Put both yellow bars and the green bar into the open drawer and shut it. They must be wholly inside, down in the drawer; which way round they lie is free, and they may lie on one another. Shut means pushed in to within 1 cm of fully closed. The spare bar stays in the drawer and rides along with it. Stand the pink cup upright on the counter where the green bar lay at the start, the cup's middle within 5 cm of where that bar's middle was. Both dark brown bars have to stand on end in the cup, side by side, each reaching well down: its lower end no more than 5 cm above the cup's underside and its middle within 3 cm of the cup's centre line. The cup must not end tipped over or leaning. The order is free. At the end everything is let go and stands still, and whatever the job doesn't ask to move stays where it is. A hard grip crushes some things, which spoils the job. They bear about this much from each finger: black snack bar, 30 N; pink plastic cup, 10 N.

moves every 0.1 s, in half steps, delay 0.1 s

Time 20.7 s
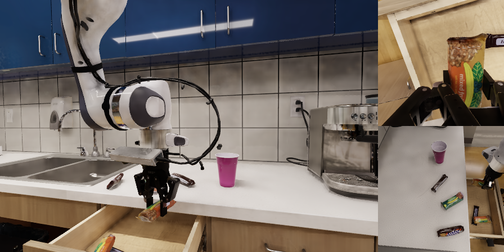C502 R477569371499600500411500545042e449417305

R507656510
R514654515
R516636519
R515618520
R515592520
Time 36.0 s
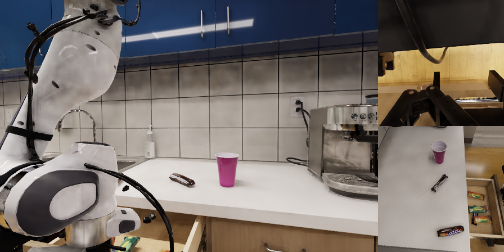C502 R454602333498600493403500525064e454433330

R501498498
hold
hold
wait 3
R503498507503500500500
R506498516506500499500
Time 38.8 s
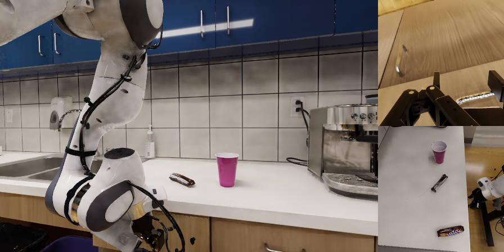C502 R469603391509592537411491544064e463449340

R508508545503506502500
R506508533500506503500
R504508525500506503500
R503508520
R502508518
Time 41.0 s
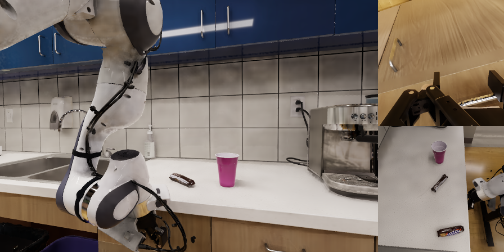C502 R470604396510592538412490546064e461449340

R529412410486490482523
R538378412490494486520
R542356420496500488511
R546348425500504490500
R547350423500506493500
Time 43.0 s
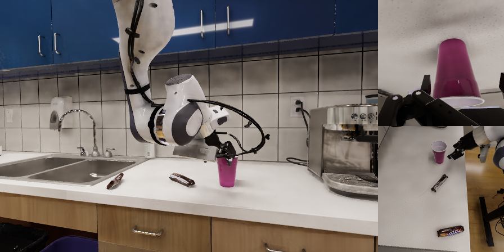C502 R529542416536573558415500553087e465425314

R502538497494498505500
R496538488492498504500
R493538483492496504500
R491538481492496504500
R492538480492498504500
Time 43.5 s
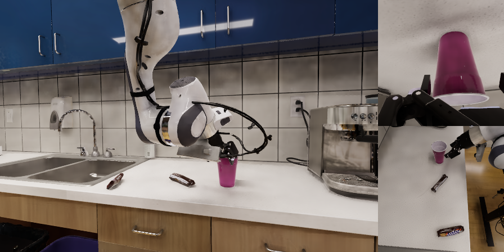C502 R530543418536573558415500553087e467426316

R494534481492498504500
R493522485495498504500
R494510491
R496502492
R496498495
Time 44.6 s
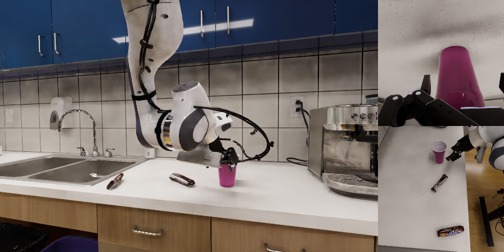C502 R529548415534575556415499552087e468427316

R500496497
hold
hold
hold
hold
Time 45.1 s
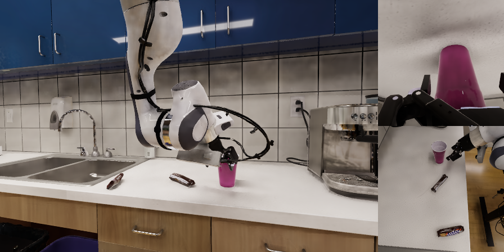C502 R529547415534575556415499552087e468427316

hold
R511508515504502498500
R522516531509502494500
R536524550509502494500
R546534570509502494500
R553536577507500493500
R552536579506500495500
R545530569505500496500
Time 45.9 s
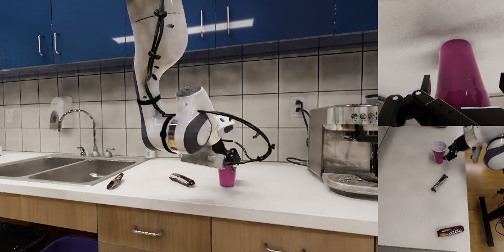C502 R534550422535573558415499553087e471431320

R537524558
R529520543502500497493
R520518531502500497493
R514498522502500497495
R510480517
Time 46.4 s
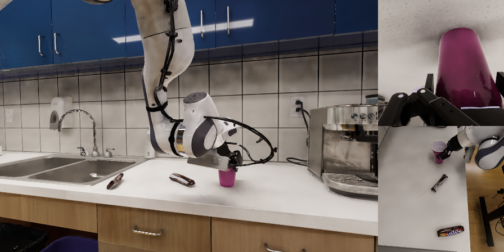C502 R538551427536572559415499553080e473435323

R510450514
R506426512
R504418508
R502418504
R500438500
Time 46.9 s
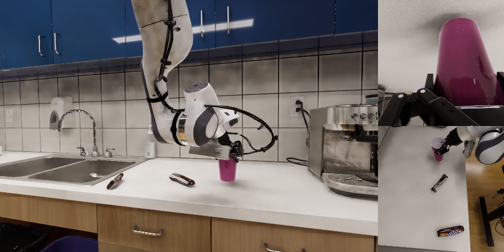C502 R539541429536571560415499553080e471432321

R497458498
R495482497
R495496497
R495504497
R496506499
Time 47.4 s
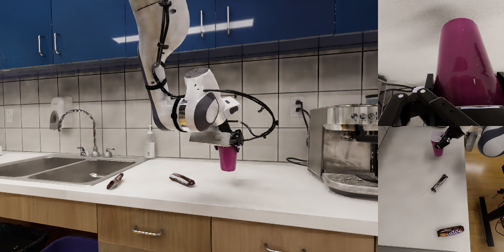C502 R539533429536571560415499553080e469428317

R496504499
R497504500
R496502502
hold
hold
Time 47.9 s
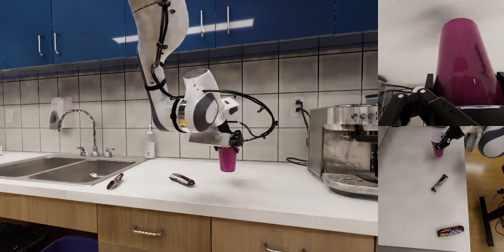C502 R539534429536572559415500552080e468428317

hold
hold
hold
R475500497
R446500496500500500500
R403500492500496500500
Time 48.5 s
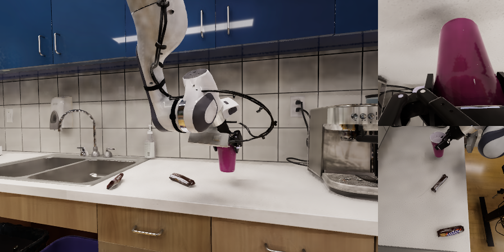C502 R537535429536572559415500553080e465427318

R368496489
R348492483503494500500
R341492478
R339490474501494498500
R343492472500494497500
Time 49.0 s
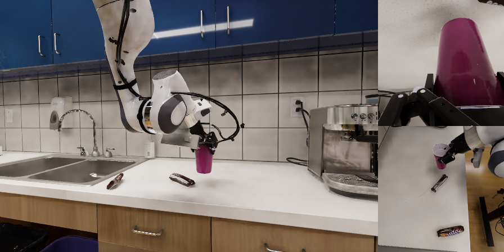C502 R513535429534572560414498551080e453424318

R348490473499492494500
R349490474499490494500
R353490476499490494500
R353490479499490494500
R359500481499490492500
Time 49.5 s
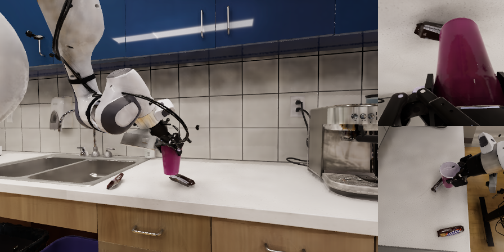C502 R479535424532573561413496549080e433420314

R361508485500488490500
R404540490500490490500
R449568496500494490500
R491580499500498490500
R512580501501500491500
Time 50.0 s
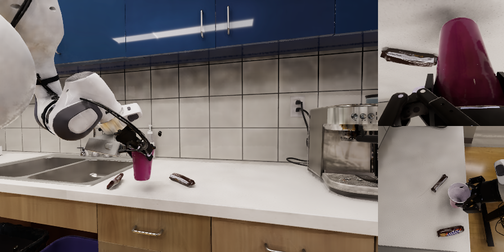C502 R458542421529573562411497545080e423422313

R514566505501500491500
R507552505502498494500e491534547
R500532510503496495507
R497520510502496497507
R502510511502496497505
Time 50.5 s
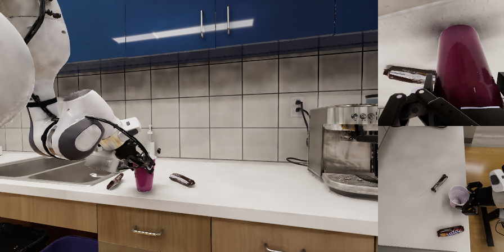C502 R459551420531573561411499546087e422426320

R504504512
R504502512502496497500
R504502512
R505502511
R503504507
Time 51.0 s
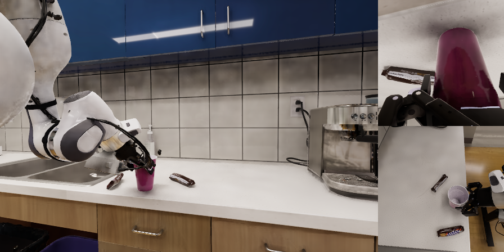C502 R459551420531572562411500545087e422427321

R500504507
R497502505
R495500507
R497500505
hold
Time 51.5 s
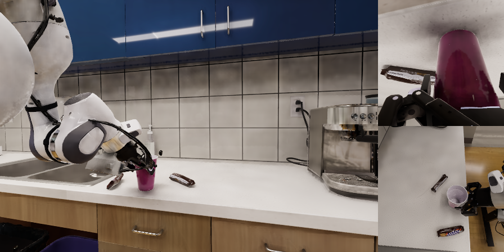C502 R459552421531572562410500544087e422428322

hold
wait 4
R490494476
R480490452
R494480412493500503500
R509468377487502508500
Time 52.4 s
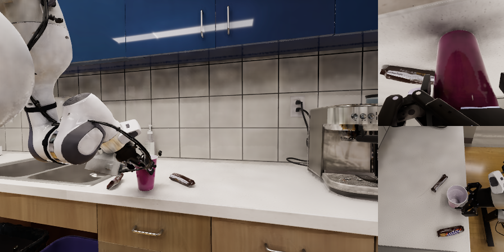C502 R459552418531572562411500545087e424426319

R545456365476496513500
R573446363470490515500
R598456410463480521500
R608468459462470522500
R608482511465462522500
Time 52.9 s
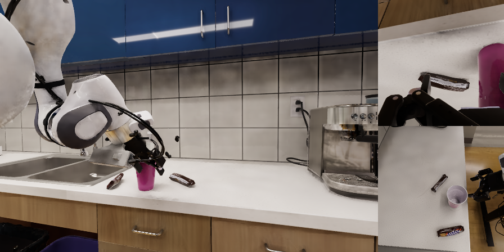C502 R474547402526583549409503542087e433418308

R612492546466456517500
R602500567467454511483
R586508579467452506483
R559518576466450500486
R541528573463450496500
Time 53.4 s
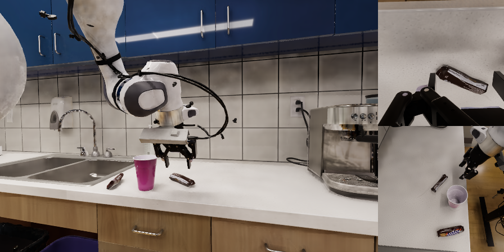C502 R494544410507593536402501518070e443418309

R521530567463448493500
R509528560464448492500
R498524555465450490500
R493520551467450488500
R489518546467450488500
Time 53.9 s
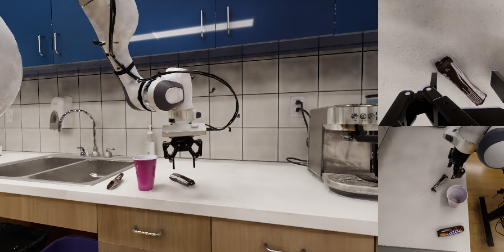C502 R496548421504598518401506488070e442425322

R486516547465450490500
R485514546467450491500
R485512548467450491500
R488512548467448491500
R488512548465448490500
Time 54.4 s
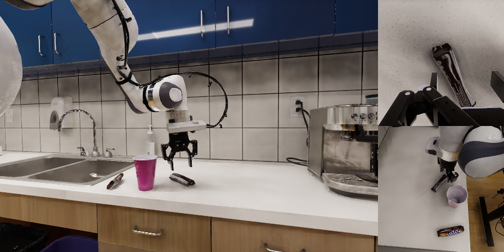C502 R493551428508600500409507459070e440434332

R489512546467450491500
R489512546467452491500
R490508542471458492500
R492506539473462493500
R494502530479470495500
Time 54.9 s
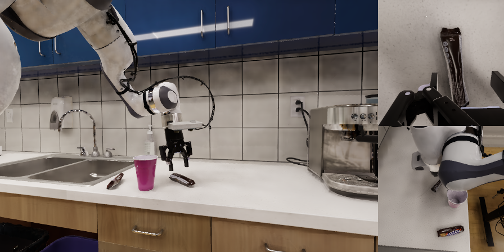C502 R492553435516598485423503436070e439444340

R494500525483476496500
R496496517488484499500
R496494509492488501500
R495492504494492501500
R494490501496494502500
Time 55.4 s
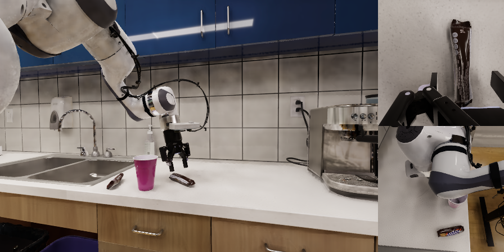C502 R492554438519596482428501431070e439449344

R490490500496494502500
R490490500496494502500
R490492500496494502500
R493496500
hold
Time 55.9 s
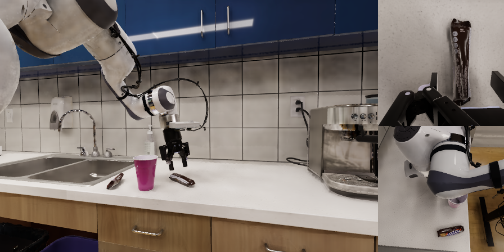C502 R491553438518596481430499429070e439449344

hold
hold
hold
R503520500500500500486
R504538498500498500486
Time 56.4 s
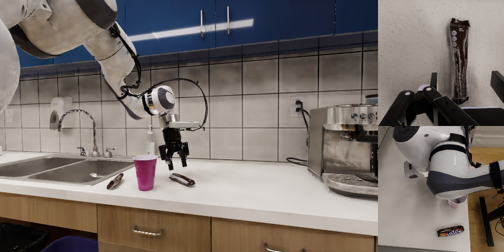C502 R491554438518596480430499428067e439450344

R504554498500498500489
R503562502
R504556505
R503546507
R501526508
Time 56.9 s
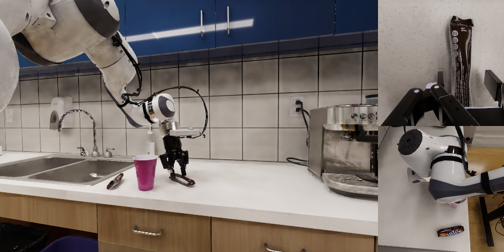C502 R491563436519596478431497428056e440453346

R499512509
R497504510507502500500
R497500510507502500500
R497500510506502502500
R497500508
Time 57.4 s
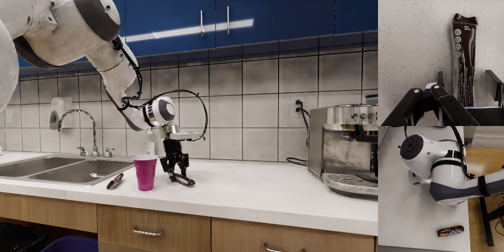C502 R492564437520596479431498427056e440455347

R497502505
R496502502
R496502499
R497502498
R498502496
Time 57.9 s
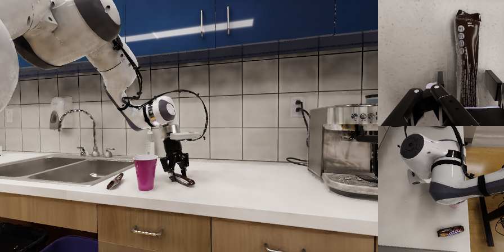C502 R491564438519596480431499428056e440455347

R498500496
hold
hold
hold
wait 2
R498498499500500500470
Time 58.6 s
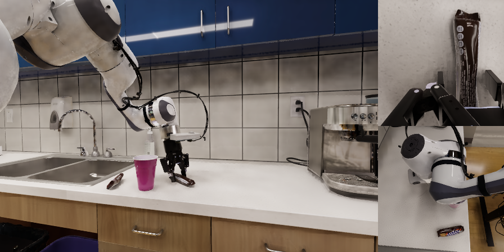C502 R491565437519596480431499428056e440454347

R498500499500500500470
R498500499500500500473
R498500499500500500483
R498500499500500500492
hold
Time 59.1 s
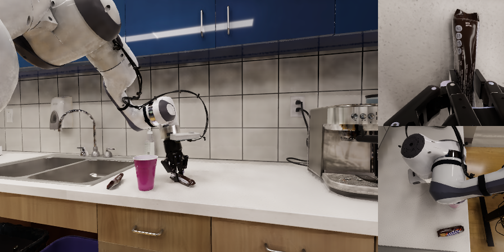C502 R491565437518596480431499428025e440454346

R498474499
R498448499
R491414496506498509500
R484388488510494517500
R475388480515490530500
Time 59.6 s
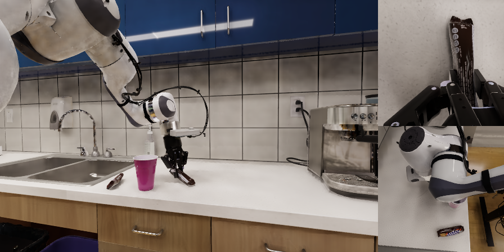C502 R491557439517597484431500428025e441449343

R467396474521488539500
R463410469524486546500
R465420470528486547500
R464424472528484547500
R463426476529484545500
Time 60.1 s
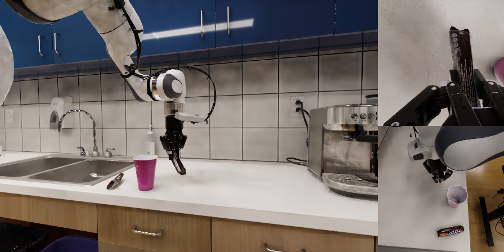C502 R485540436490600500436494424025e446435332

R462424478531484546500
R462424481532484545500
R463426479532484545500
R463426476530484544500
R461428475529484545500
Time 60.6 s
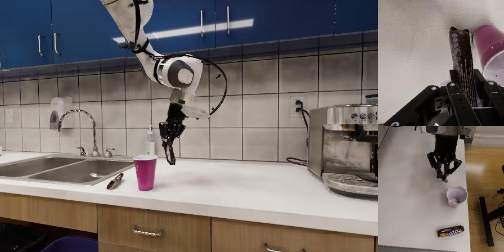C502 R478527434462591517443492418025e451426322

R459432475529484545500
R456440476532482545500
R453446476532482545500
R450456474532484545500
R445462473532484545500
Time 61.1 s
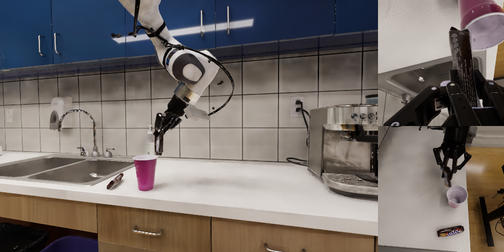C502 R469516431436571529452492413025e455422315

R444472472533486543500
R444478472531486542500
R450486474529488538500
R456490476526488533500
R468492482521490525500
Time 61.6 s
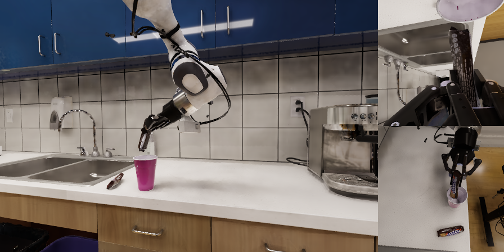C502 R457514426419547534459495409025e457422313

R478494489519492518500
R491494499514494512500
R500494503510496507500
R507494505507498505500
R508494506508498503500
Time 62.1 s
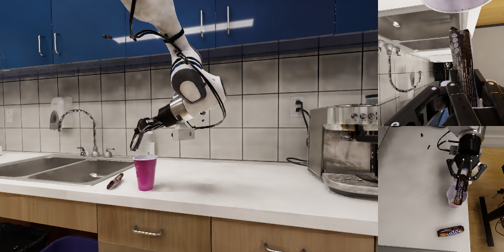C502 R453513424415540534461497408025e458422313

R508496506508498503500
R508496506506498502500
R509496504
R508500506
R505500506
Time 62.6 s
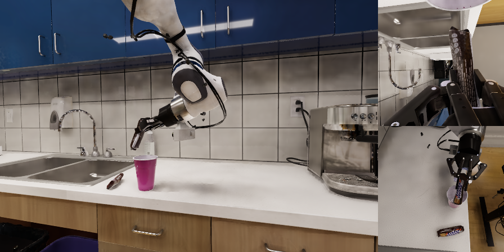C502 R454513424415538535462499408025e458422313

R503502507
R503502507
R501500506
hold
hold
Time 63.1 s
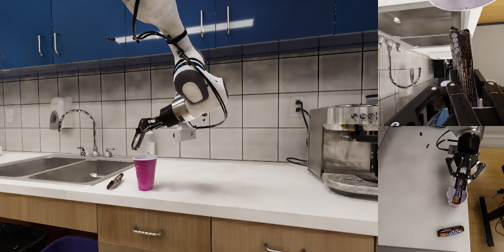C502 R454513425414538535462500407025e459422314

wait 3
R500500497496500492500
R500502497493500485500
R501502496488500472500
R505502493482500460500
R504496491478500452500
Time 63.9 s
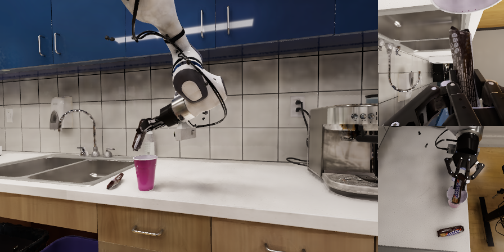C502 R455514425417546533463500407025e457422313

R505490489476502448500
R508504489477504449500
R511518488479504451500
R511552488485506462500
R511580488490506476500
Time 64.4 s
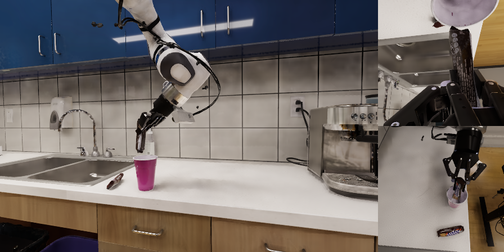C502 R455515425433570525464499407025e452419311

R510600485495506487500
R513612485494504491500
R511608491497502493500
R507598497
R504576501
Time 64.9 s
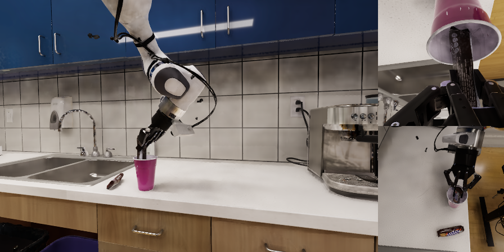C502 R456533423437574523463496407025e452422315

R503556502503502495500
R503532502505502496510
R502514504505502496510
R502504501505500496507
R502502501503500495500
